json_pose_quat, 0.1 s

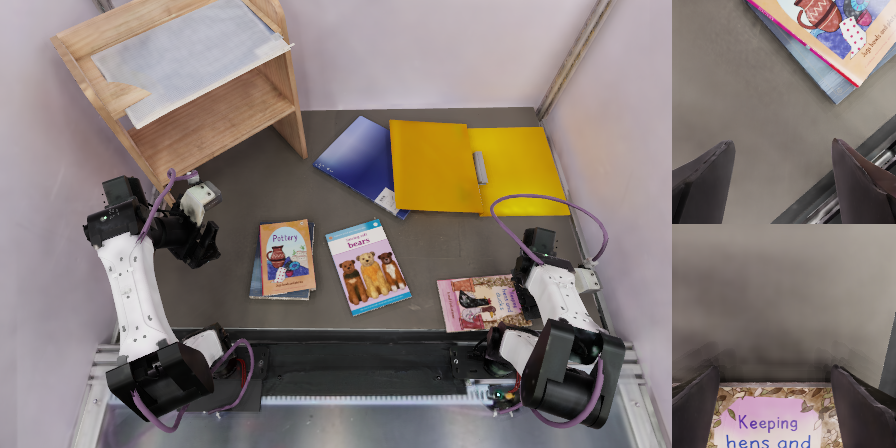R 140 -412 18, 4 -54 -84, -100 -7 0, 69. L 206 315 210, 45 -45 -77, -69 -72 1, 59. Camera -166 12 954, 48 4 -87, 0 -100 -4
{"right": {"position": [0.140, -0.412, 0.018], "rotation": [0.194, 0.702, -0.653, 0.207], "gripper": 0.069}, "left": {"position": [0.206, 0.315, 0.210], "rotation": [0.130, 0.874, -0.351, 0.311], "gripper": 0.059}}

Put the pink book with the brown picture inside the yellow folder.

{"right": {"position": [0.134, -0.371, 0.021], "rotation": [0.193, 0.683, -0.679, 0.188], "gripper": 0.070}, "left": {"rotation": [0.131, 0.873, -0.351, 0.312], "gripper": 0.060}}
